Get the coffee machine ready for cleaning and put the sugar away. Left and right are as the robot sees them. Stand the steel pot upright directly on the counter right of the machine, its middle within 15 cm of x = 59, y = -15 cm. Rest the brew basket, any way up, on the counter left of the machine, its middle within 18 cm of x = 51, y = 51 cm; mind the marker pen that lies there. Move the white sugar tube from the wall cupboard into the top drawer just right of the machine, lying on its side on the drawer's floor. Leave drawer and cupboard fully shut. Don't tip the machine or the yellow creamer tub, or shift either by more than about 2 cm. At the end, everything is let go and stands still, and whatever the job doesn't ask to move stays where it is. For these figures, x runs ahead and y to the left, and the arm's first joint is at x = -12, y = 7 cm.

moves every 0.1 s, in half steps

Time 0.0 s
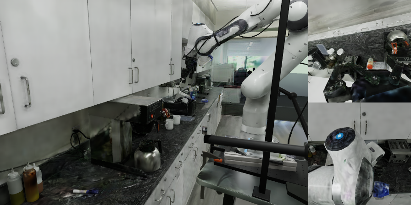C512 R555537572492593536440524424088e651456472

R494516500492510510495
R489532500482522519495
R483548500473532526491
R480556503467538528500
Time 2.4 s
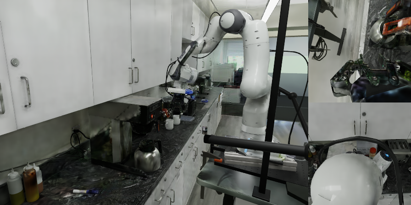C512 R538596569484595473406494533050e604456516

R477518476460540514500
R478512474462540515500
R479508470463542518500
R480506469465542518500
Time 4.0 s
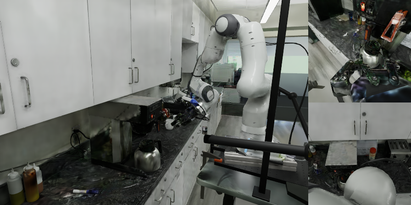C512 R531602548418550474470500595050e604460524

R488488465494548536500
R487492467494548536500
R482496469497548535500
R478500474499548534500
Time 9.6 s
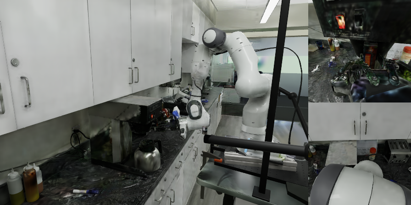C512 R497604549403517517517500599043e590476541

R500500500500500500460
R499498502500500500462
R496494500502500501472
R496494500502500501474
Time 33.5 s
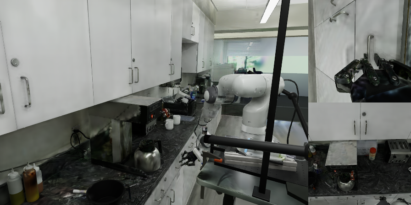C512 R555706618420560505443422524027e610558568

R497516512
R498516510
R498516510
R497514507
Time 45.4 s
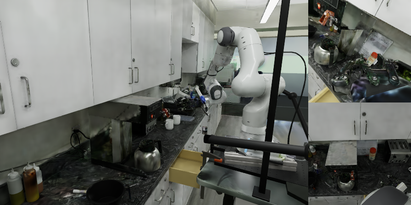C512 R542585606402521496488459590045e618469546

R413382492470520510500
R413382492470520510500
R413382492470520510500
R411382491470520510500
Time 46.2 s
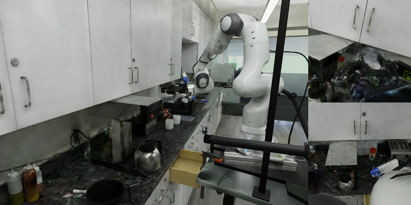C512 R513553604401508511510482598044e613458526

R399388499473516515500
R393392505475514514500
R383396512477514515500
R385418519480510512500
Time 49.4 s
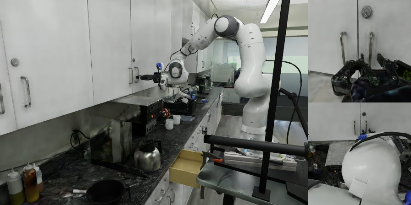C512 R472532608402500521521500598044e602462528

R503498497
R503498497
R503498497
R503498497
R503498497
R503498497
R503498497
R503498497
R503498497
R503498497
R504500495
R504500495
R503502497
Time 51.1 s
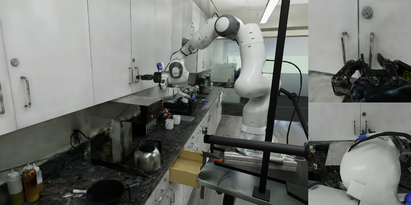C512 R472532608402500521521500598044e602462527

hold
hold
R499500502500500500460
R499500502500500500460
R499500502500500500460
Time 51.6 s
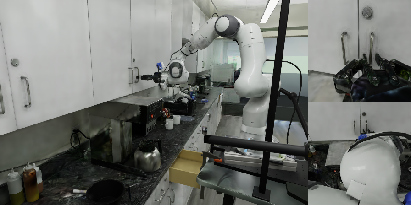C512 R472532608402500521521500598028e602461527

R499500502500500500468
R499500502500500500477
R499500502500500500486
R499500502500500500492
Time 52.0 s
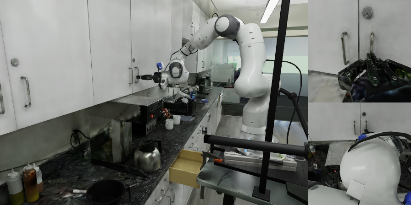C512 R472532608402500521521500598008e602461527

R499500502500500500492
R499500502500500500492
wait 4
R528500494500496500492
R558502484500492500492
R585504475500488500492
R607504473500486500492
R620504474500488500492
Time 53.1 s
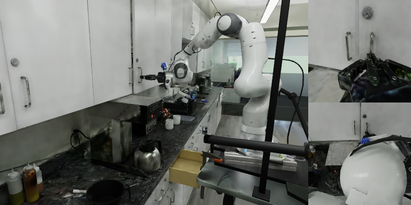C512 R480532605401500514514500599008e606459525

R623504477500488500492
R625504483500490500492
R625504489500490500492
R621504492500490500492
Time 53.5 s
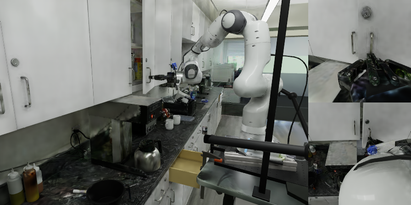C512 R496532603400500507507500600008e611456520

R620504500500490500492
R618504506500490500492
R615504509500490500492
R613504514500492500492
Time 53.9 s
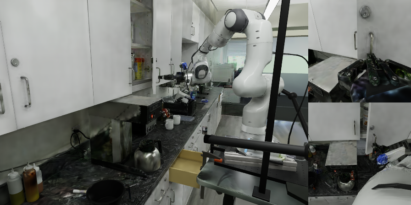C512 R512532603400500501501500600008e616455519

R609504519500492500492
R605504522500490500492
R603504528500490500492
R600504531500488500492
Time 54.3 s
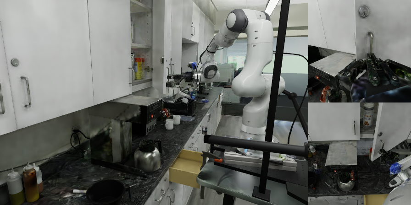C512 R528532606400501497497500600008e620455520

R594504533501486503492
R587504536501484503492
R582504539500482504492
R579504540500480504492
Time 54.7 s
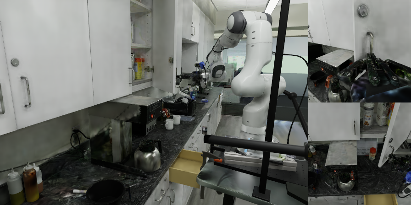C512 R542532612400502492492500600008e623456524

R579504544500480504492
R581504551500480504492
R580504553500480504492
R580504559500480506492
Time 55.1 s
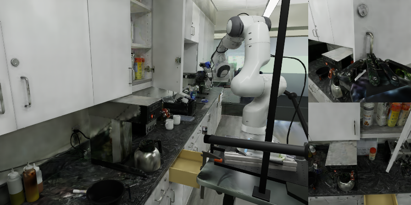C512 R553532619401502486486500599008e626460532

R578504563500480506492
R577504567500480506492
R575504572500480504492
R570504573500480504492
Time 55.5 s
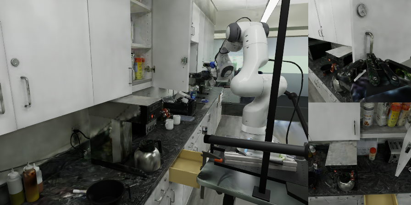C512 R564532628402502479479501598008e629466542

R562504567500482504492
R549504556500484504492
R539504548500486504492
R531504540500486504492
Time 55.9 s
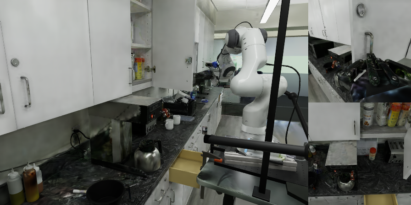C512 R571532635403502475475501597008e632472549

R525504534500488504492
R522504530500490504492
R518504524500492504492
R516504524500492504492
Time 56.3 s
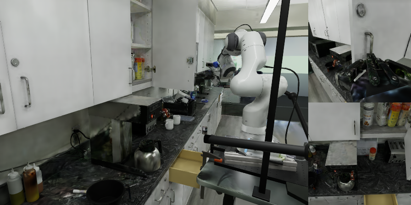C512 R573532639404501472472501596008e633476553

R515504521501492503492
R515504521501492503492
R516504524501494503492
R515504521501494503492
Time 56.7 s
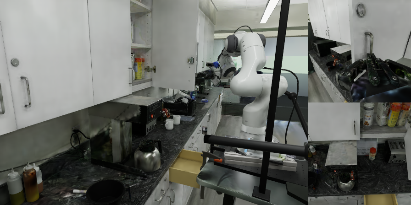C512 R575532641404501471471501596008e634479555

R512504518500494504492
R510504513500496504492
R507504509
R506504507
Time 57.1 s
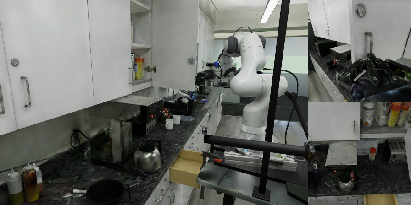C512 R575532642405501470470501595008e634480556

R504504506
R505504504
R503504503
R502504501
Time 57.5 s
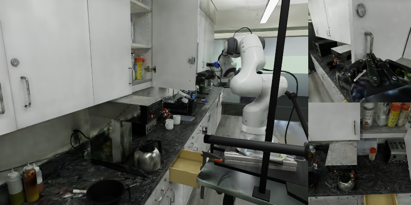C512 R576532643405501469469501595008e634481557

R500504500
R501504498
R499504497
R499504497
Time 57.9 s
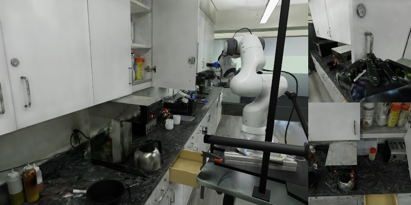C512 R576532643405500468468501595008e634482558

R499504497
R501504498
R501504498500500500518
R501504498500500500518
R501504498500500500517
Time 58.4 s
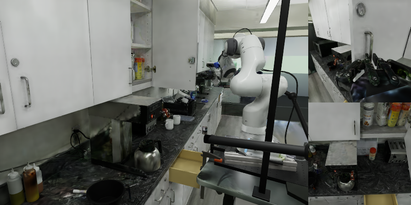C512 R576533643405500469469501595021e635483558

R499500497502500501509
R496494499
R494490498
R494490498
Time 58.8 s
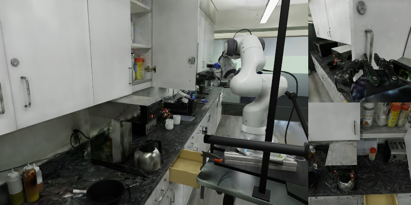C512 R577533643405499468468501595026e635483559

R494492498
R494494498
R496494499
R497496497
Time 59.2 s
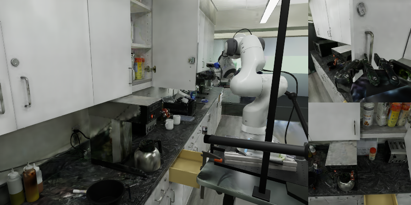C512 R576532643405499468468500595026e635483558

R528500507
R556502516
R583506524499502497500
R562520505495516496540
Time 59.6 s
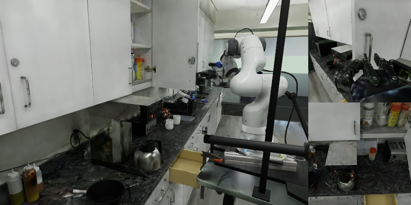C512 R582531644404500470470499595027e636482558

R533538483490530492540
R496540449488542491540
R473530423488552491540
R468510401490560492540
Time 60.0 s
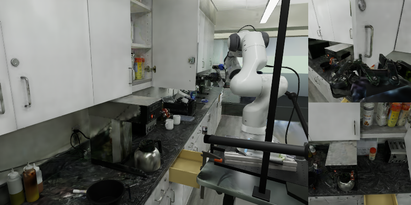C512 R583537642401502486486503599059e636474550

R473498388490564492533
R484496378488566493525
R491502370487566495516
R487506370488566497508
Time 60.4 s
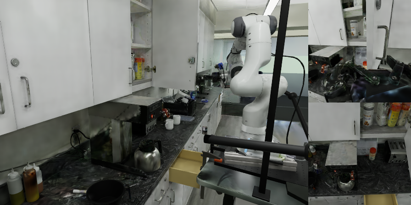C512 R580535629401504515515507599088e631458527

R480502376490564498500
R460494394493552497500
R442488408495542496500
R431484423495534496500
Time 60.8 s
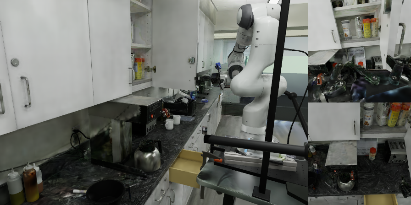C512 R573535616408505538538510592088e628450503

R422482446497522497500
R418482461499514497500
R418482478501508498500
R415486492503502499500
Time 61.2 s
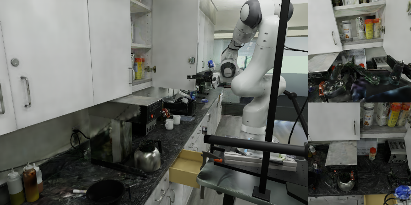C512 R559532609410506542543510590088e626450491

R413488502503498499500
R412490510503496499500
R409488522504494500500
R404490531504492501500
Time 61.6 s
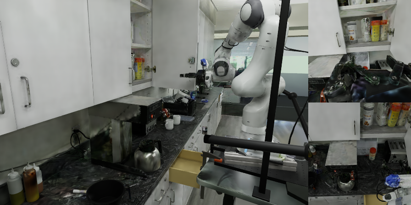C512 R546528607408505538539508592088e624450491

R401494538502490501500
R400498542502488501500
R398500546502488501500
R397500548502488501500
